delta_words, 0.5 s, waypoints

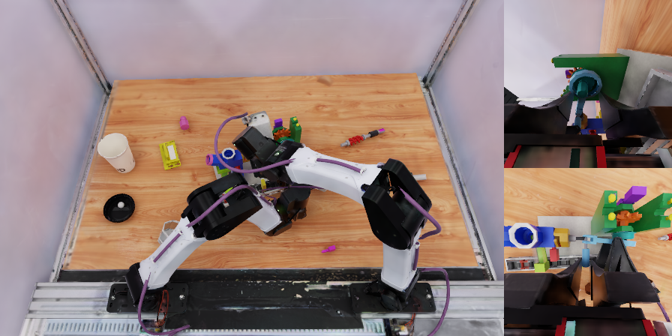R 1 840 515, -11 72 69, 96 -9 25, 14. L 55 867 565, 5 2 100, 0 100 -2, 53. Camera 955, -3 86 51, 100 4 0

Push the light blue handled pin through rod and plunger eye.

R left 2 up 7 away 5 tipaway 1 tipleft 1 close 14 L right 15 up 4 near 6 cw 4 tipleft 1 close 41
